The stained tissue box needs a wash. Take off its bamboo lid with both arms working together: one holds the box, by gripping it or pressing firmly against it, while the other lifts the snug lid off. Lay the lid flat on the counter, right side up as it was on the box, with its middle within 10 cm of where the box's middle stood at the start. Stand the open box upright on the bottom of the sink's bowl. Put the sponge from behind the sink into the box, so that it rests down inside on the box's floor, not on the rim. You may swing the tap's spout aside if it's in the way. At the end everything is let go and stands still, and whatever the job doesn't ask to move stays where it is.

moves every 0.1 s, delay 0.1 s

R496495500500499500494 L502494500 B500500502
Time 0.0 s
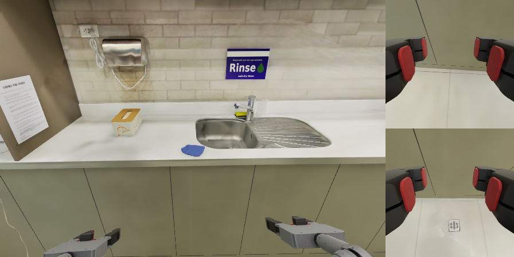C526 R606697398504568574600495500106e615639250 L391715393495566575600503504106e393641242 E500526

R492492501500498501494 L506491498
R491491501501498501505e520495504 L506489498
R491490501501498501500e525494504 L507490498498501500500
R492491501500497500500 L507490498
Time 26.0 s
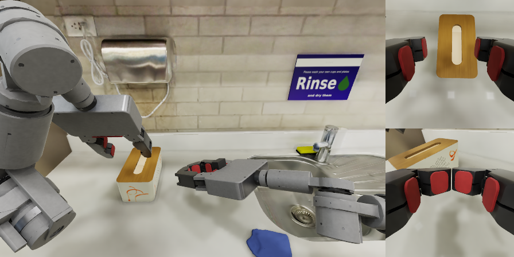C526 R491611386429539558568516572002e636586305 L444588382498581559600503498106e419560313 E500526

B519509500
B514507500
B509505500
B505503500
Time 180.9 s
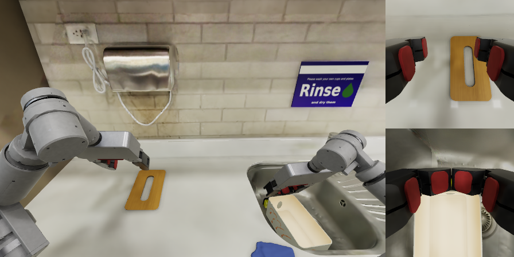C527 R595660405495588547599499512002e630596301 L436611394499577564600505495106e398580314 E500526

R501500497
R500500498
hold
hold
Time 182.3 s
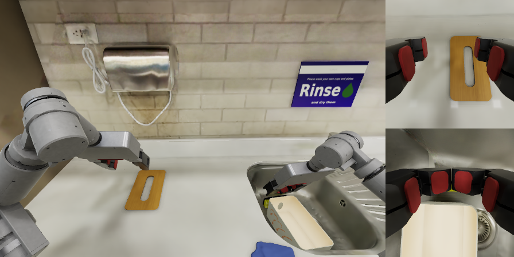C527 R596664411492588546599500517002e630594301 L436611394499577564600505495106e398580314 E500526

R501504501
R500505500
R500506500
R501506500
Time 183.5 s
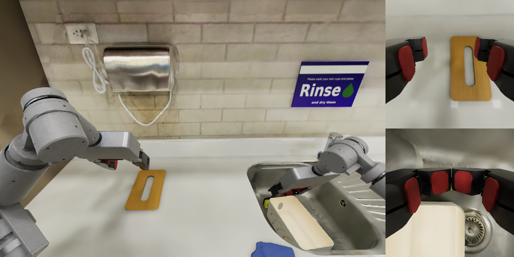C527 R604669411493588546599500515002e635594299 L436611394499577564600505495106e398580314 E500526

R510500500501501500500
R509499501501501501500
R510500500500501500500e507494498
R508500500e506493499
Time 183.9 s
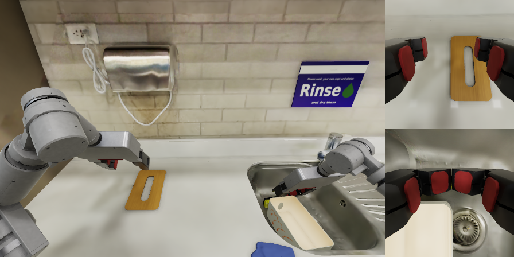C527 R608669411494588547599500513002e637594298 L436611394499577564600505495106e398580314 E500526

R508499500500501500500
R506499501
R506500501500501500500
R506500500
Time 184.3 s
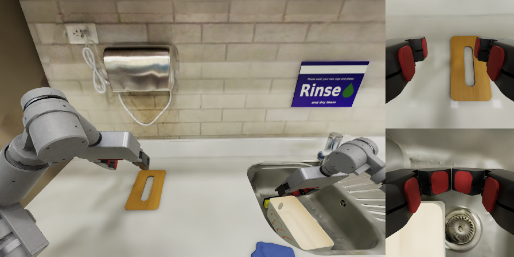C527 R611669411495588547599500512002e639593297 L436611394499577564600505495106e398580314 E500526

R505499500
R504499500
R503500500500501500500
R503500500
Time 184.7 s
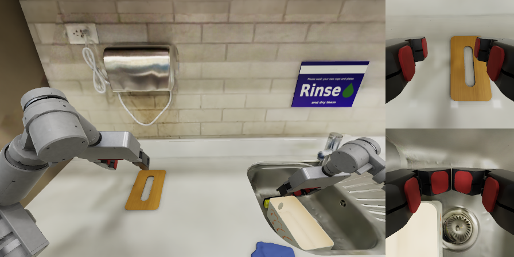C527 R613669411495588547599500511002e640592297 L436611394499577564600505495106e398580314 E500526

R504500500
R504499501
R504499501
R504500500
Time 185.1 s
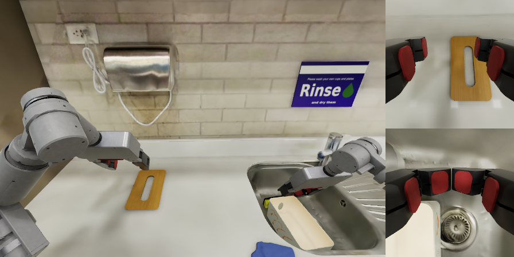C527 R615669411495588547599500510002e640592297 L436611394499577564600505495106e398580314 E500526

R504500500500501500500e505495499
R504499500e505494499
R504499500
R503499500
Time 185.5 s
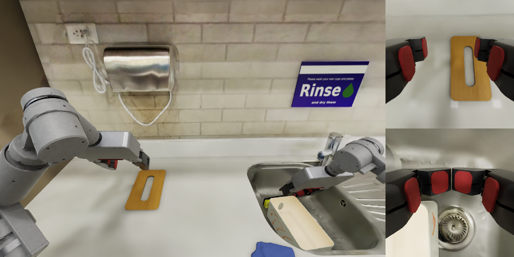C527 R617669411496588547600500509002e641591296 L436611394499577564600505495106e398580314 E500526

R502500500
hold
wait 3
R495497501499501500500
R489495502498501500500
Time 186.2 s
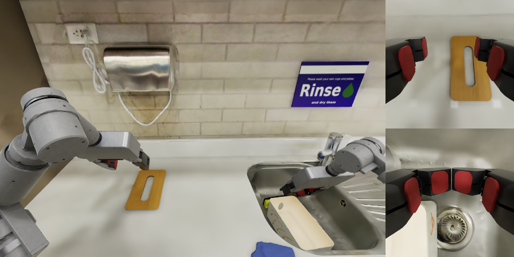C527 R618669411496588547600500509002e641590297 L437611394499577564600505495106e398580314 E500526

R487494503497501500500
R488495502
R489496502
R487499501499499500500
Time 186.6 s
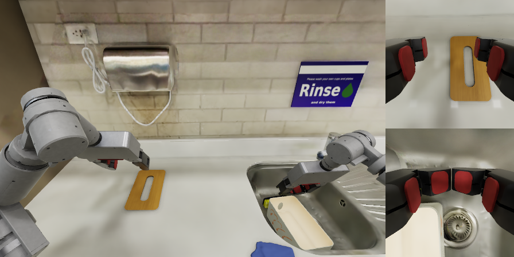C527 R613667412497590544600500507002e637588300 L436611394499577564600505495106e398580314 E500526

R486500500
R486499500
R492499500
R491500501500499500500
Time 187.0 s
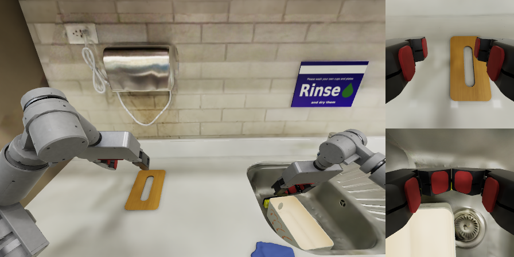C527 R607667412496590543600501508002e635587302 L436611394499577564600505495106e398580314 E500526

R489500501
R488500500501499500500
R489501500
R492500500e492504503
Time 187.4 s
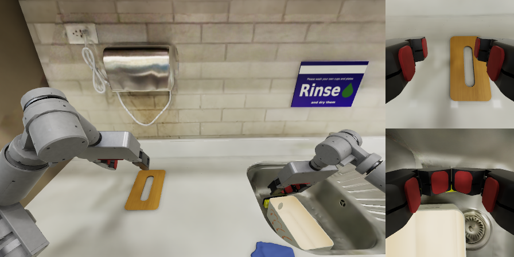C527 R603667412495590544600500510002e633588303 L436611394499577564600505495106e398580314 E500526

R496503500e493505502
R497507500
R498506500
R499504500
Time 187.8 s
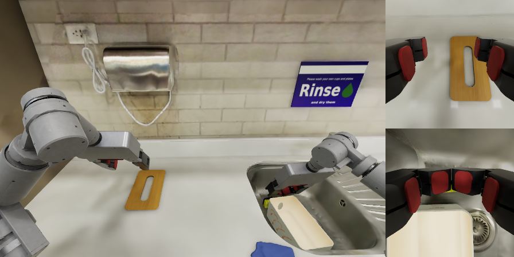C527 R601668412495590544600500510002e631590303 L436611394499577564600505495106e398580314 E500526

R501504500
R501504500
R501504500
R502502500
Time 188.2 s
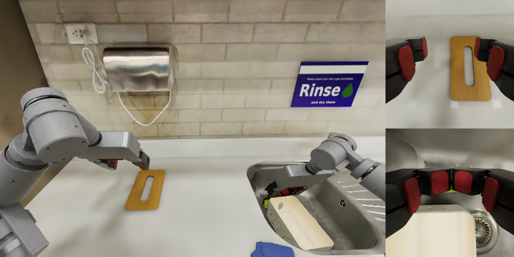C527 R600670412495590544599500510002e631591302 L436611394499577564600505495106e398580314 E500526

R504500500
R505500500
R505500500499501500500
R504499500
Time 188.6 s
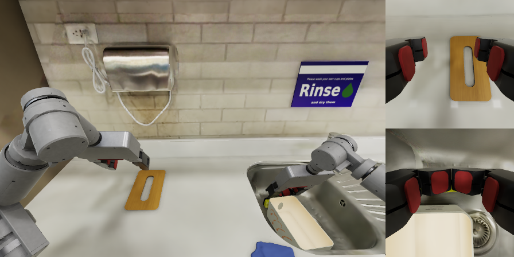C527 R602671412495590544600500510002e632591302 L436611394499577564600505495106e398580314 E500526

R503499500
R502500501
R503500500500501500500
R504500500
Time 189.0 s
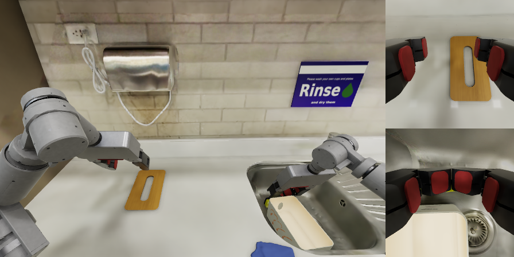C527 R604671412496590543600500509002e632591302 L436611394499577564600505495106e398580314 E500526

R504500500
R504499500
R504500500500501500500
R504500500
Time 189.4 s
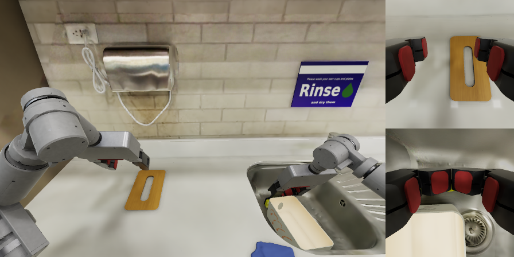C527 R605671412496590543600500508002e632591302 L436611394499577564600505495106e398580314 E500526

R504500500
R502500500
hold
hold
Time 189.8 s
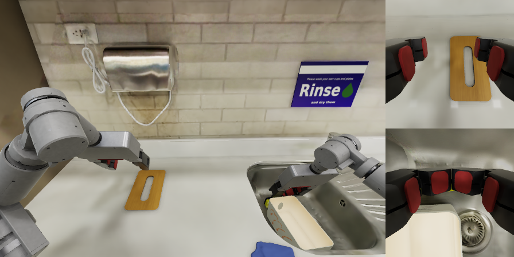C527 R606671412496590543600500508002e633591302 L436611394499577564600505495106e398580314 E500526

hold
R503499500500501499500
R505499499
R505499500501501500500
R505500500
R505501499
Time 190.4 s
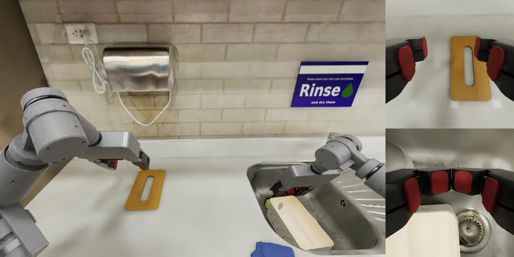C527 R607671412497590544600500506002e633591301 L436611394499577564600505495106e398580314 E500526

R504500499
R503500500
R503500500500501500500
R503500500
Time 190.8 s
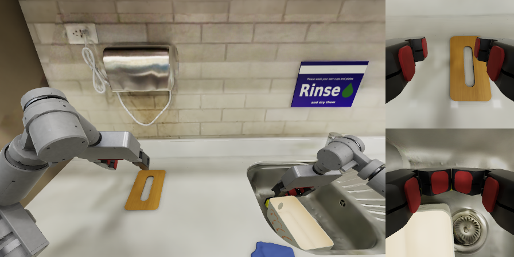C527 R609671412498590544600500506002e634591301 L436611394499577564600505495106e398580314 E500526

R504500500
R504500500
R504499500500501500500
R504499500
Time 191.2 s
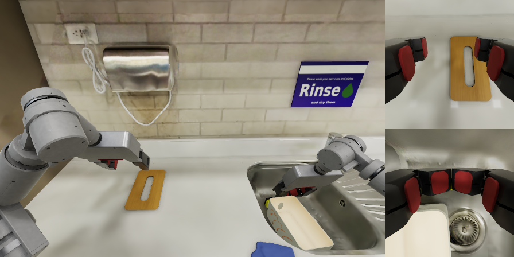C527 R611671412498590544600500505002e635591301 L436611394499577564600505495106e398580314 E500526

R504500499
R504500499500501500500
R502500500
hold
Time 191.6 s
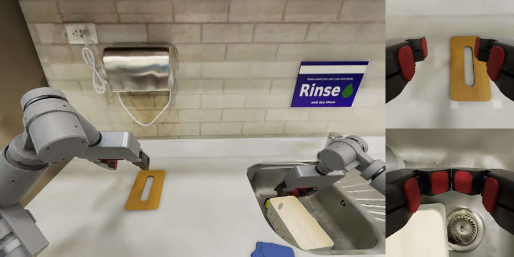C527 R612671412498590544600500504002e635591300 L436611394499577564600505495106e398580314 E500526

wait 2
R500494498
R498488497
R498487496
R498486496
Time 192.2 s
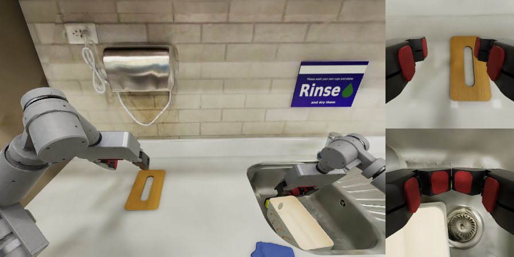C527 R612668411499590544600500504002e636590300 L436611394499577564600505495106e398580314 E500526

R498487497
R495489497500500497521
R492490496499499495521
R490490496499498495518
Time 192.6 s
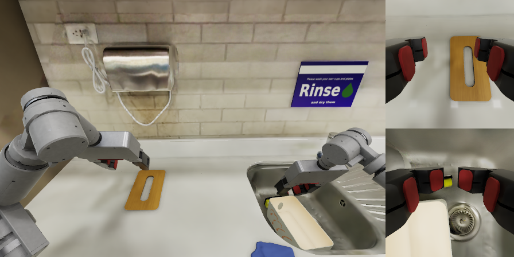C527 R611663409501590544600497503016e635589301 L437611394499577564600505495106e398580314 E500526

R490491496500499496506e488501506
R490492496500499496524e486503506
R490492495499499495526
R489492495499499495500
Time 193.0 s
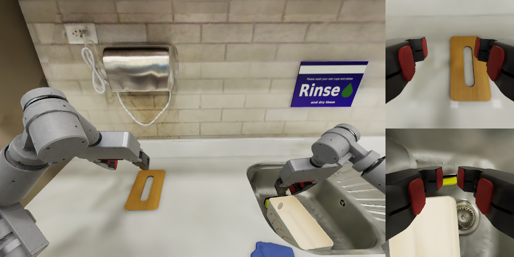C527 R607660408506590543599490505039e630588304 L436611394499577564600505495106e398580314 E500526

R489491496499499495507
R490493497499499496524
R491494498500499496519e485503505
R493495498500499496500e484505504
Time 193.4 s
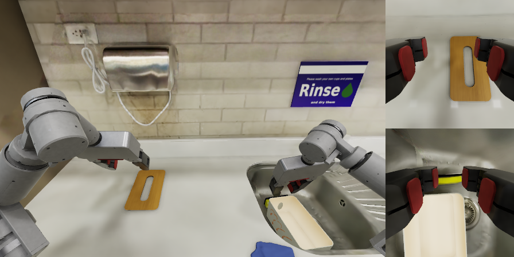C527 R602656406512590543598484507061e625586307 L436611394499577564600505495106e398580314 E500526

R493496498500499497506
R493497498500499497500
R496498498
R495499499499500499525
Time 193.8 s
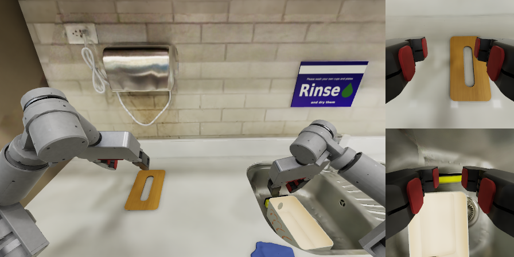C527 R600655405515589543598479508058e620587308 L436611394499577564600505495106e398580314 E500526

R495500500499500500529e489504502
R494500500e490508500
R495500499
R496500500
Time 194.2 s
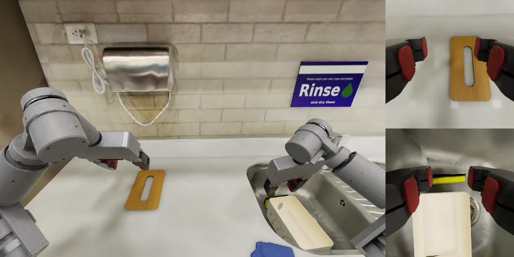C527 R598655405516589542597479508084e616588309 L436611394499577564600505495106e398580314 E500526

R496501500
R497500500500500500506
R497500500501500500521
R497501500501500499522e494506499
